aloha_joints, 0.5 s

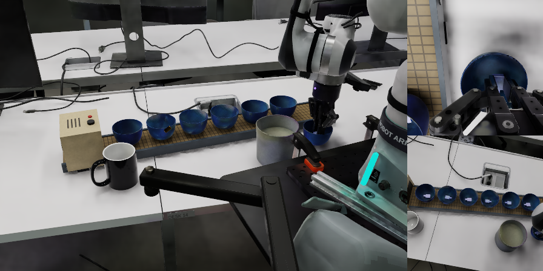R joints -16 47 1 -133 29 179 -129, 419 -153 45, -1 2 -100, -100 8 1, 16. Camera -384 528 667, 79 -30 -54, -36 -93 0
[-0.274, 0.824, 0.015, -2.315, 0.511, 3.124, -2.254, 0.19]

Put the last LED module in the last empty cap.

[-0.295, 0.922, 0.031, -2.242, 0.498, 3.169, -2.271, 0.00]
